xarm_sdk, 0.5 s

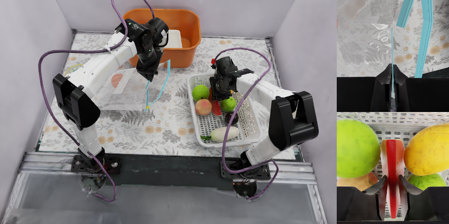R 311 -194 61, 40 10 -91, 20 -98 -2, 18. L 296 92 215, 29 -13 -95, -30 -95 3, 1. Camera -180 20 853, 46 0 -89, 4 -100 2
right.set_servo_cartesian([310.7, -194.0, 61.0, -178.7, -24.2, 11.0])
right.set_gripper_position(166)
left.set_servo_cartesian([296.4, 92.0, 214.9, 178.0, -18.4, -16.8])
left.set_gripper_position(14)

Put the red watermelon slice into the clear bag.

right.set_servo_cartesian([299.8, -196.5, 105.7, -178.8, -22.6, 10.6])
right.set_gripper_position(0)
left.set_servo_cartesian([296.6, 91.9, 214.9, 177.9, -18.4, -16.8])
left.set_gripper_position(1)
